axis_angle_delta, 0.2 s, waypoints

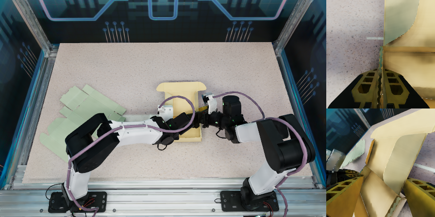R 328 -117 65, 47 77 -43, 58 -64 -50, 77. L 281 -6 29, 57 2 -82, 2 -100 -1, 6. Camera -163 7 951, 50 -1 -86, -1 -100 0

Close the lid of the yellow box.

right position: 0.4 0.2 2.4; rotation: 0.06 -1.00 0.00 8.7; gripper: 7.6
left position: 0.0 0.0 0.0; gripper: 0.4
